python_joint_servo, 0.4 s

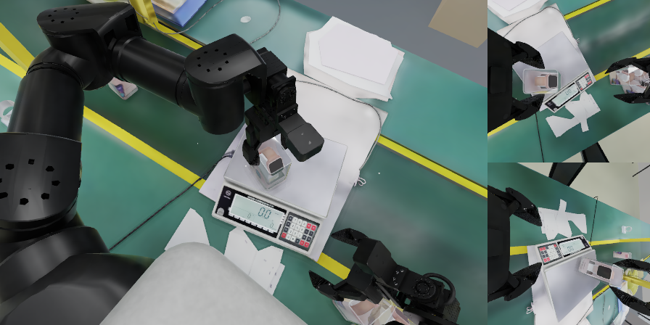R joints -22 -34 36 -122 15 38 87, 325 -28 163, -18 60 -78, 96 28 0, 92. L joints -63 64 -64 -137 -6 64 -87, 365 207 241, -1 -17 -98, -99 11 -1, 67. Camera 154 34 884, 22 29 -93, 80 -61 0
right.servo_j([-0.382, -0.598, 0.625, -2.131, 0.254, 0.659, 1.517])
right.gripper.move(0.092)
left.servo_j([-1.096, 1.120, -1.126, -2.383, -0.098, 1.120, -1.521])
left.gripper.move(0.067)

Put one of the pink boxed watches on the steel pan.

left.servo_j([-1.115, 1.106, -1.192, -2.362, -0.072, 1.121, -1.461])
left.gripper.move(0.083)
